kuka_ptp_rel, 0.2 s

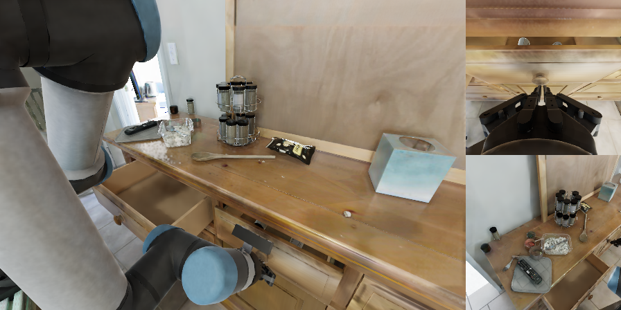R joints -255 -47 129 -177 -51 -83, 400 -371 -181, 63 9 -77, 16 -99 1, 8. Camera 132 -546 337, 62 62 -48, 70 -72 -2

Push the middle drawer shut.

PTP_REL {A1 1.19, A2 0.42, A3 -0.75, A4 -0.65, A5 -0.14, A6 1.54}
GRIP(7.6)
